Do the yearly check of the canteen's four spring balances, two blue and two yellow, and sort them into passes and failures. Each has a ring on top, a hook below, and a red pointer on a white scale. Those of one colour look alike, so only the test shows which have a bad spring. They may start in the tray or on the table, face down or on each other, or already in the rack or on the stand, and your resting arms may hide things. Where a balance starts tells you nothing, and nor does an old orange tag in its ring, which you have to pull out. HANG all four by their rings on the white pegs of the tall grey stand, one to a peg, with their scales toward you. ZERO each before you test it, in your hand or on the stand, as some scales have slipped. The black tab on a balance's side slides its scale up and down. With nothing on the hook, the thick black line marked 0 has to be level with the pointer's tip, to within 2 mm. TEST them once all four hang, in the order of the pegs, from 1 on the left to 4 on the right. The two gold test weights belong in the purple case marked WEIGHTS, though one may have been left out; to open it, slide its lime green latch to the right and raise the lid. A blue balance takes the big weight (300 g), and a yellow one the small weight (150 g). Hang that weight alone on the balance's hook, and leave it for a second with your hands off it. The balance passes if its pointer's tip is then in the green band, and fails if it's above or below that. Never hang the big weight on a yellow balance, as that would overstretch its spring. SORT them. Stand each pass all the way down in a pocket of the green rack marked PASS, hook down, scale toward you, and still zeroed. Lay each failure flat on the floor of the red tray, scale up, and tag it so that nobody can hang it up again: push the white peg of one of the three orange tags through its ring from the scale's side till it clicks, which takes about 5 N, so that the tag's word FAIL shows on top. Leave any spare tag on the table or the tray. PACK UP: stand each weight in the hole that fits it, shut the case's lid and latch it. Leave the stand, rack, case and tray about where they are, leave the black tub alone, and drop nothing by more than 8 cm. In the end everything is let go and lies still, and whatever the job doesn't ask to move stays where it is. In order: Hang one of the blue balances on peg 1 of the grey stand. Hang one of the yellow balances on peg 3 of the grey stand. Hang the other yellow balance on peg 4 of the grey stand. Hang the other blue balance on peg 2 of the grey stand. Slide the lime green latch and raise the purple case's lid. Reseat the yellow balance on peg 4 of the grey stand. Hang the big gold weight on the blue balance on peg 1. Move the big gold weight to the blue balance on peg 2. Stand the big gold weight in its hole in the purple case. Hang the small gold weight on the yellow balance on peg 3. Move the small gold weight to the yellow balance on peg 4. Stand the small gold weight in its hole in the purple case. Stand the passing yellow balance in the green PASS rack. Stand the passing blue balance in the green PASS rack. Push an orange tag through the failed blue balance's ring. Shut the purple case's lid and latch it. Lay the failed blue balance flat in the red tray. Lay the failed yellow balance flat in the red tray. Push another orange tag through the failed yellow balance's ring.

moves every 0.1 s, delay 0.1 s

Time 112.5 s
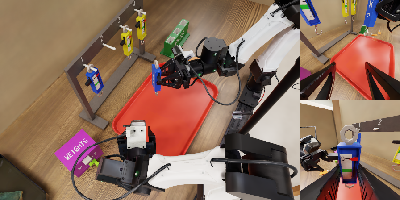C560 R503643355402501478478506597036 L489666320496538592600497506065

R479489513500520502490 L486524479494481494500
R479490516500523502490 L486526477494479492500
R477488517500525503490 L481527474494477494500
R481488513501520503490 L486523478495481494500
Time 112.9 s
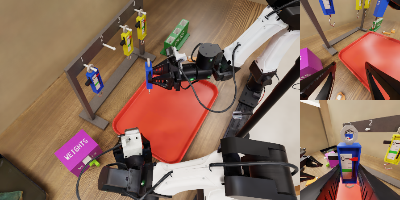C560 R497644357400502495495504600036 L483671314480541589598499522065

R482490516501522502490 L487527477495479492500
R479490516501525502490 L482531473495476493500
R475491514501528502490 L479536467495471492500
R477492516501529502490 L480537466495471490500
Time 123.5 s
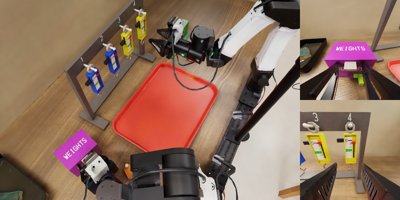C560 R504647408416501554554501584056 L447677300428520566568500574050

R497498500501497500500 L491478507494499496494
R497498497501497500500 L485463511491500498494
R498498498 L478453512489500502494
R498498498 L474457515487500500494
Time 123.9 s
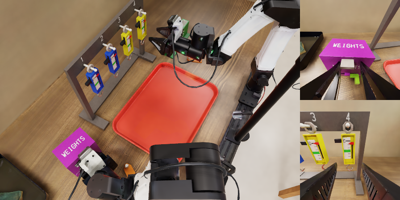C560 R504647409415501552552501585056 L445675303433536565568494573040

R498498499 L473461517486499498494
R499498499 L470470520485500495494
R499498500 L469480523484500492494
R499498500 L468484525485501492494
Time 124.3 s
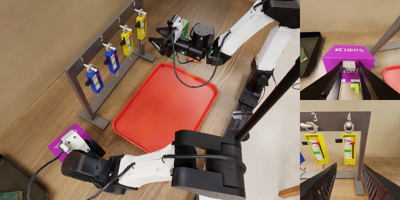C560 R504647408414501552552501586056 L438669309438553558566495575033

R499498500 L469489526486502492494
L471495525486502491494
L472499526486502491494
L473504526487502491494
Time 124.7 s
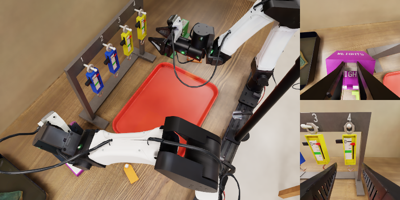C560 R504646408414500551551501586056 L428667317449573547566498575027

L473507527488502491495
L474511526489503491495
L475513524491503491507
L480512520493503493500
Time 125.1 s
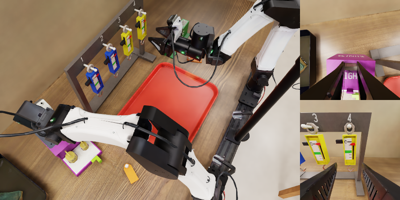C560 R504646408414500551551500586056 L421670323459584535566500575027

L485510516495502495500
L491504510498502498500
L494501508
L497498505
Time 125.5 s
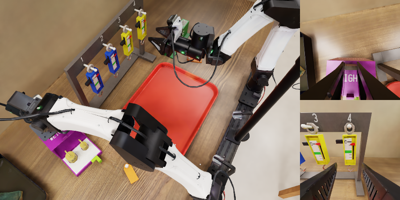C560 R504646408414500551551500586056 L417673327465589530566501575027

L498497504
L498497504
L498496504
L498496504
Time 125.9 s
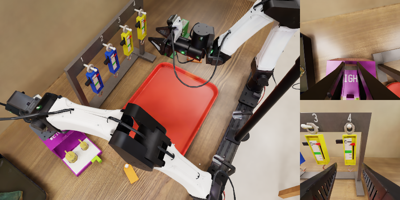C560 R504646408414500551551500586056 L416674328465589530566501575027

L499496503
L499496503
L499496503
L499496503
L499496503
L499496503502501501523
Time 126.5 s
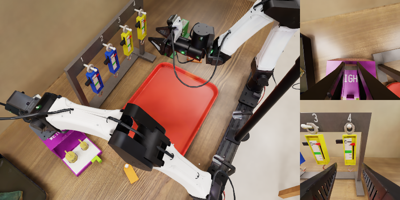C560 R504646408414500551551500586056 L416674328466589530567501575027

L499496502502501501523
L502500499500500500512
L504504495
L503504494498498499500
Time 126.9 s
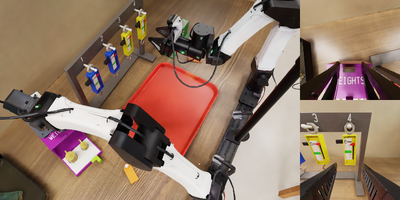C560 R504646408414500551551500586056 L415672330465587534569499573048

L503504494498498499500
L505495483498497499500
L506484472498495500500
L505480464503496506507
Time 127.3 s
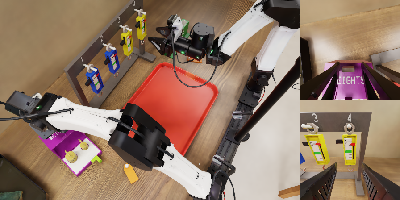C560 R504646408414500551551500586056 L417674329467588533568499573048

L501480457507497513507
L502486461511498516500
L509493470513500515500
L517496479514502514500
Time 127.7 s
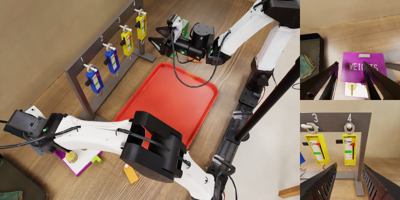C560 R504646408414500551551500586056 L415669316450578538564504577055

L522494483514503513500
L529495482515504513500
L535497481516504514500
L539509482514505510500
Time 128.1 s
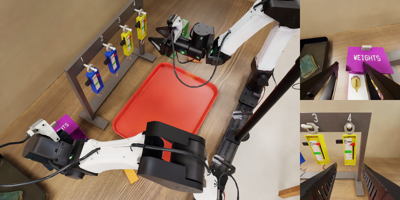C560 R504646408414500551551500586056 L420668309436559549564505577055

L539519484512505505500
L534522488510505503500
L529520489509504502500
L523517491508503502500
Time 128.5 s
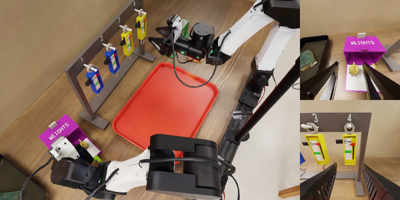C560 R504646408414500551551500586056 L431673303432546557566505575055

L519517492507503501500
L517520493506502499500
L515524494505502497500
L514523495505501496500
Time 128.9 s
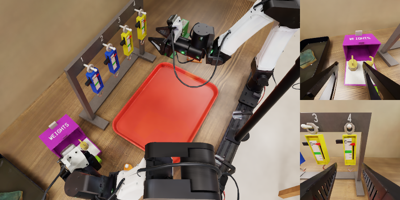C560 R504646408414500551551500586056 L435676300430537561567506574055

L512519496504501497500
L511517496504501497500
L511517496504501497500
L511517495504500496500
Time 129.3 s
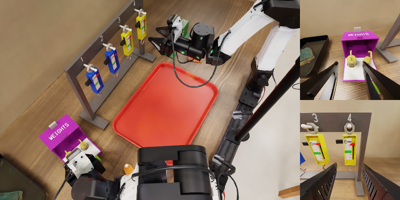C560 R504646408414500551551500586056 L437678299430534562568505573055

L510516496504500496500
L508514497503500496500
L506512498503500496500
L505511498502500495500
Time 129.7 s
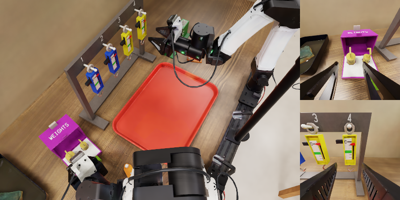C560 R504646408414500551551500586056 L439680298429532563568505573055

L505510498502500495500
L505510498502500496500
L505510498502500496500
L504509499502500496500
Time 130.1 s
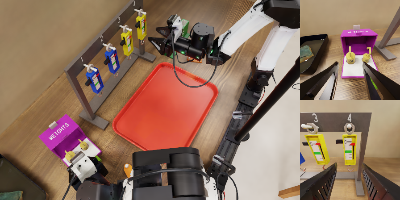C560 R504646408414500551551500586056 L439681298430533563568503573055

L502504500
hold
hold
hold
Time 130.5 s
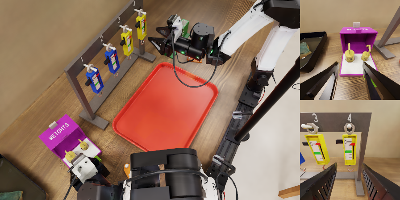C560 R504646408414500551551500586056 L440682298431533564568501573055

R491499506501500499500
R482499512
R475499516502500499500
R475501517502500498500
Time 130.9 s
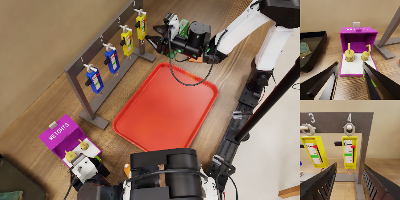C560 R500645411415500552552500585056 L440682298431534564568500573055

R479502513502499498500
R485501509
R492501505
R496501503
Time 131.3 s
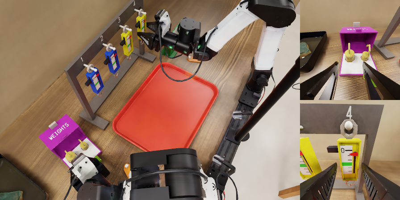C560 R493645415414500552552499586056 L440682298431534564568500573055

R499502502
R500502502
R500503502
R500502502
R500502502
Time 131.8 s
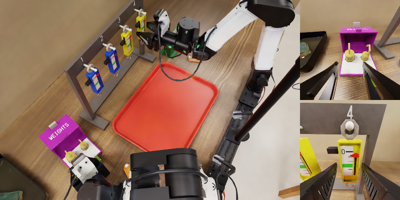C560 R492645415414500551551499586056 L440683298431534564568500573055

hold
R500500501500500500469
R500500500500500500469
R500500500500500500485
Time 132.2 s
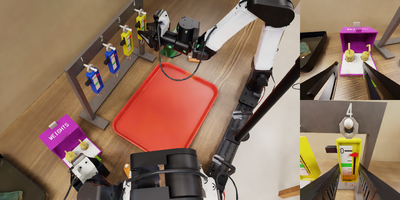C560 R493646415414500551551498586038 L440683298431534564568500573055

R500500500500500500490
R500500500500501500490
R500500500500501500490
R507496491500499500490
R514492482500498501490
R526493477
R535494475
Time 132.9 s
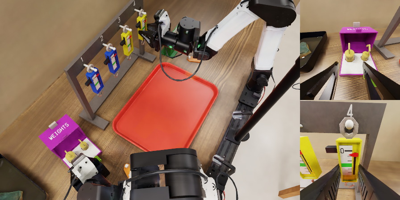C560 R494646414414501551551498586036 L440683298431534564568500573055

R527496482
R524493493
R526489504499502502490
R527486505499502502490
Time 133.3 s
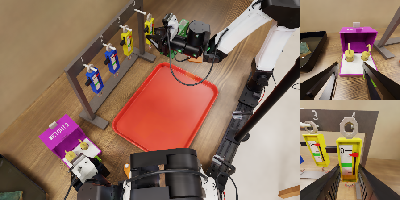C560 R501646409413502549549497587036 L440683298431534564568500573055

R525487506499502503490
R519492504499501503490
R512496505
R507497506
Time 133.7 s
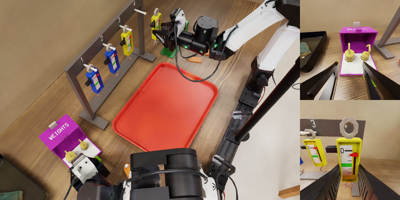C560 R506642411414501552552498586036 L440683298431534564568500573055

R505496506
R503494505
R502492505499499503490
R501491506499499503490
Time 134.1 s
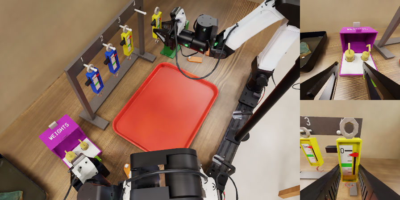C560 R507643414415502552552497585036 L440683298431534564568500573055

R500491505499499503490
R499490502499499503490
R499489499499499504490
R500489499499500504490
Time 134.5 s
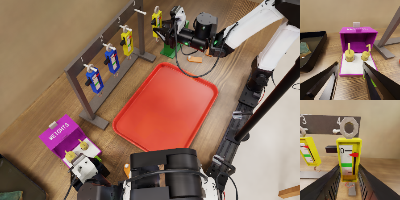C560 R507643416414503552552497586036 L440683298431534564568500573055

R500490499499500504490
R500489500499500504490
R500490499499500504490
R501492499499500503490
R501493499
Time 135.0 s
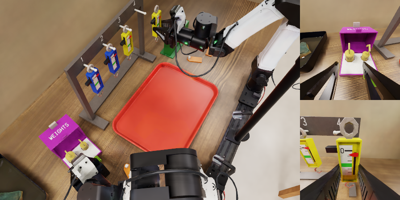C560 R507643416414503552552498586036 L440683298431534564568500573055

R501493499
R501496499
hold
hold
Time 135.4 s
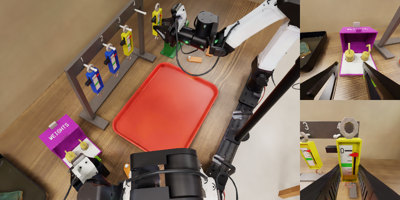C560 R507641416414501552552500586036 L440683298431534564568500573055

hold
R496500502
R491499504501500501490
R489499506
R489505507500500500490
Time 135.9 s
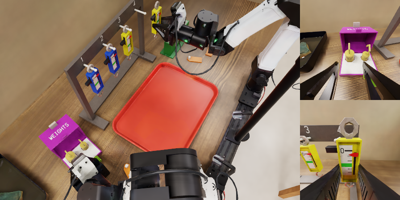C560 R505638416414498552552501586036 L440683298431534564568500573055

R493510505
R495510505
R497509504
R498508504
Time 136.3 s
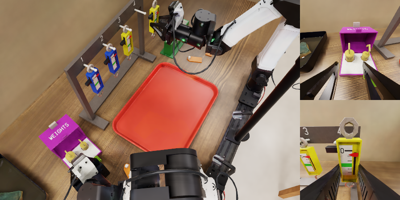C560 R504638417414498551551501586036 L440683298431534564568500573055

R498508504
R498508504
R498507503
R499505501
